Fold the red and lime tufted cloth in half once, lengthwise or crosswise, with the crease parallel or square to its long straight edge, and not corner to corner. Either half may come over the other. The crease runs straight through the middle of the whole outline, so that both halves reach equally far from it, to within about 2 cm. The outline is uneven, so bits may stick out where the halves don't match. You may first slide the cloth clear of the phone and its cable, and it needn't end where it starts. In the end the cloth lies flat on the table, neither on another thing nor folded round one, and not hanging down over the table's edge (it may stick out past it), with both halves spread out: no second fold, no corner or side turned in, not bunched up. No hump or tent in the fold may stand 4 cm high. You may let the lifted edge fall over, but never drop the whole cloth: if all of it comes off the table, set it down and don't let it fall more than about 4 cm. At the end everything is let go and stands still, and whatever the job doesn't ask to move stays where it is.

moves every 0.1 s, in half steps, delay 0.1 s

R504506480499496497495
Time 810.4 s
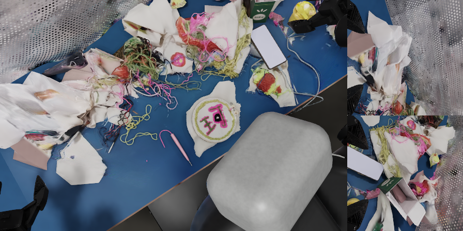C580 R586721372456584532558500581093e636695286 L398716253484557581598504517093e479709174

R510512462498492495500
R516524434497486489489
R521530418496482486491
R525540402495478484483
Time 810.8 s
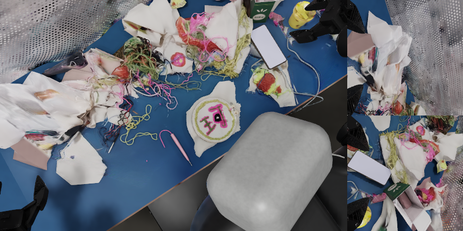C580 R588724363458586528552498585085e640694279 L398716253484557581598504517093e479709174

R530544397496478482487e548468410
R530550393495476481480e550458411
R531552394494472478485
R530560397492472477478
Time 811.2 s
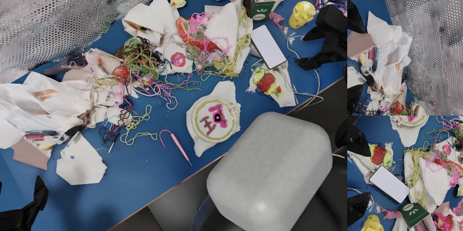C580 R593732343465592519535494593066e648689262 L398716253484557581598504517093e479709174

R528564401493470476484
R525572406491468475475
R523576410490466474482
R520580422490464474481
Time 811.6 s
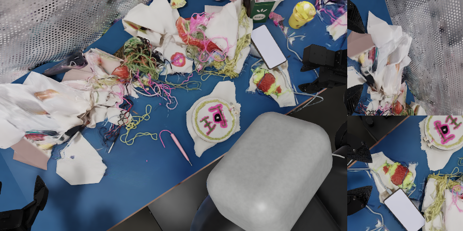C580 R598743327477597511516493598045e653681250 L398716253484557581598504517093e479709174

R519584433492464473488
R516576451492470477493
R507564463492474482500
R504544484496482486500
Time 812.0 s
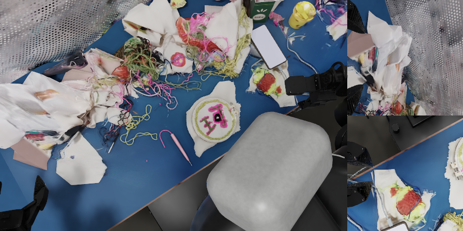C580 R601759315493600502492497600027e658674253 L398716253484557581598504517093e479709174

R501530489496488491500
R500514496497494496500
R500504500
R500502500
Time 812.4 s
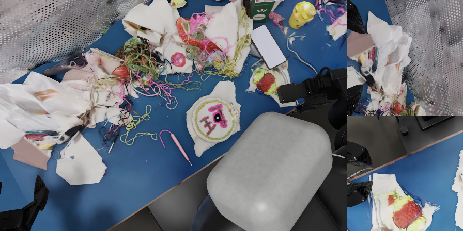C580 R602765312500600500482500598026e658674260 L398716253484557581598504517093e479709174

hold
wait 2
R492508502
R485518503
R484528505
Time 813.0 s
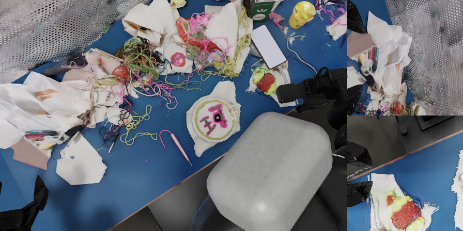C580 R602766312500600499482501598026e658674260 L398716253484557581598504517093e479709174

R485536503500498500500
R492532502
R495526502
R497518501
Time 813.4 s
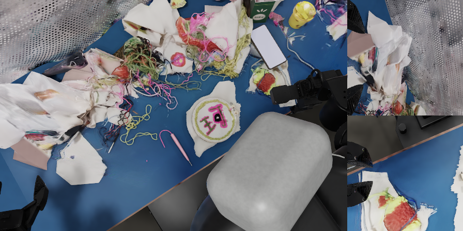C580 R599773313500600500481500598026e656678262 L398716253484557581598504517093e479709174

R498512499
R498506499500498500473
R498502499500498500473
R498502499500500500482
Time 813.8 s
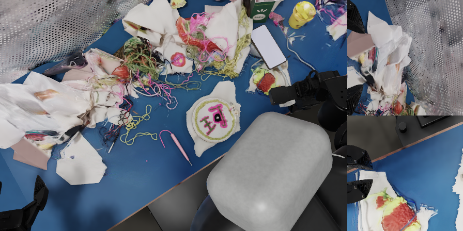C580 R599775313500600500481500598014e655679262 L398716253484557581598504517093e479709174

R500500500500500500491
R500500500500500500491
R500500500500500500491
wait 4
R502498497500494500491
R507496492500490500491
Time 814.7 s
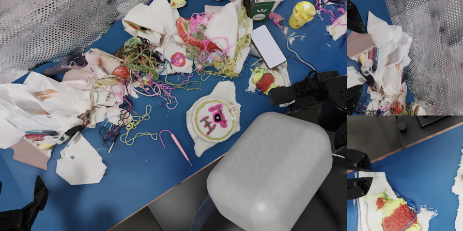C580 R599775313500600500480500598009e655679263 L398716253484557581598504517093e479709174

R510492490500482500491
R513490489500476500491
R517488486500472500491
R519488483501470498491
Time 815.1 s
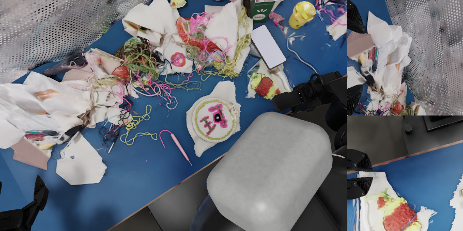C580 R600773311500600500466500594009e658673263 L398716253484557581598504517093e479709174

R520492481501470498491
R519496483500468500491
R520494484498468499491
R523494483499470497491
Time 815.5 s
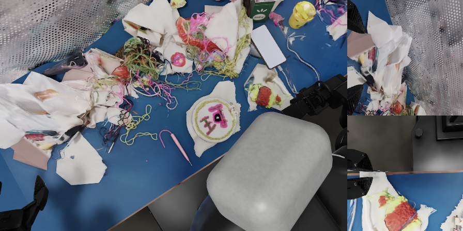C580 R603772308499600500446499584009e662664263 L398716253484557581598504517093e479709174

R519486486499470497491
R516478488499470497491
R504470500500480500491
R497468505500492500491
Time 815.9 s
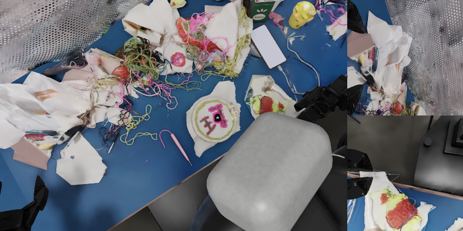C580 R606768305500600500430500571009e665656265 L398716253484557581598504517093e479709174

R497480505
R497494501
hold
hold
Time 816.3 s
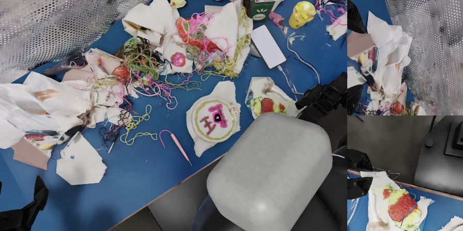C580 R605765306500600500428500570009e665654265 L398716253484557581598504517093e479709174

R492484507497500496492
R483470514494500494492
R465458531492498493492
R459454541490498490492
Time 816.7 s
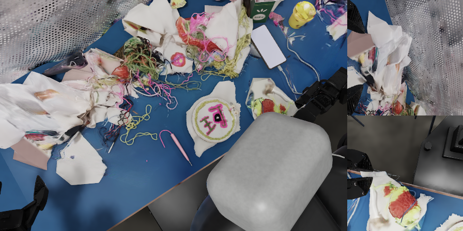C580 R604762307504600496429506570009e664655270 L398716253484557581598504517093e479709174

R447448555491498488492
R439448560489498487492
R429464557490496490492
R460480547496496491492
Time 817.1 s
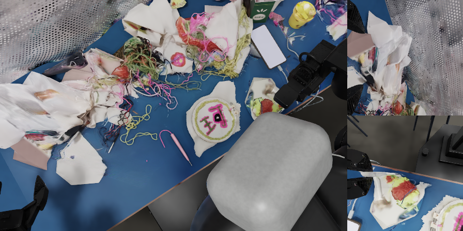C580 R592753315511598486430518569009e658657292 L398716253484557581598504517093e479709174

R473480556496498486492
R454498562490500485492
R413514570486500488492e411682512
R402538574486498488492e380644548
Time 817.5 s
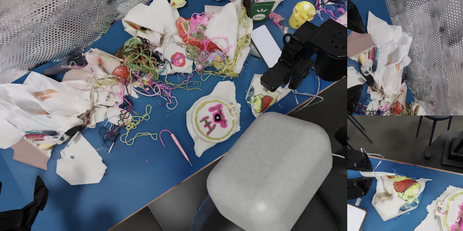C580 R589751324520596481432528568009e648661306 L398716253484557581598504517093e479709174

R404552575485496485492e366590572
R429562559487496486492e383554563
R455564544492498489492
R480560523495500493492
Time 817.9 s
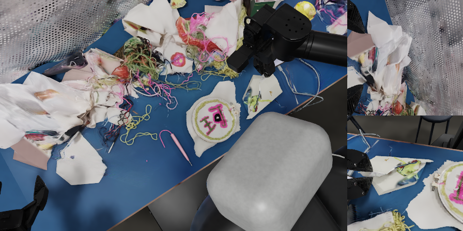C580 R574762336529592472434540564009e628680314 L398716253484557581598504517093e479709174

R488554509
R497540505e485494515
R498528499e490484517
R504510505
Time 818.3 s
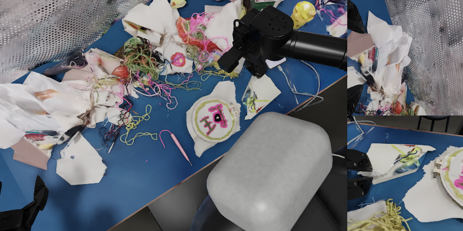C580 R571772337530591470435542563009e621683316 L398716253484557581598504517093e479709174

R503504504
hold
hold
R500498500500500500514
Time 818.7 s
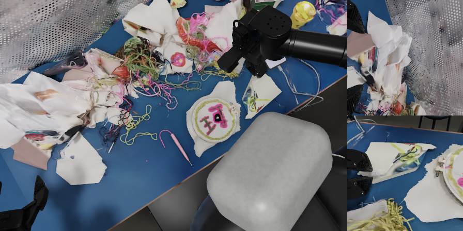C580 R572773338531590471435543563009e620682317 L398716253484557581598504517093e479709174

R500496500500500500514
R500496500500500500511
R502496501500500500505e504480514
R498484503503500504500e509470517
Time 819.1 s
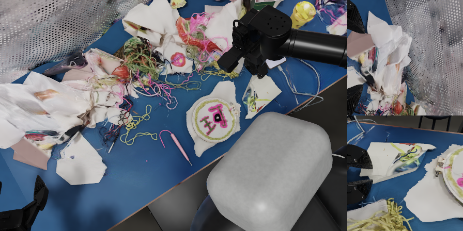C580 R572773337531590470435543563020e621681318 L398716253484557581598504517093e479709174

R495470513506500506500
R494448515510500510500
R497432514514500512500
R510418510516500516500
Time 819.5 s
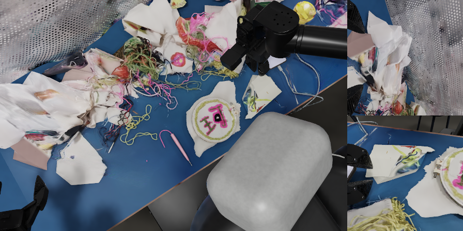C580 R571765339526593475433536565021e625674319 L398716253484557581598504517093e479709174

R520414504515500518500e574418491
R530428500514500512500e563422489
R528444499511498509500
R515474494
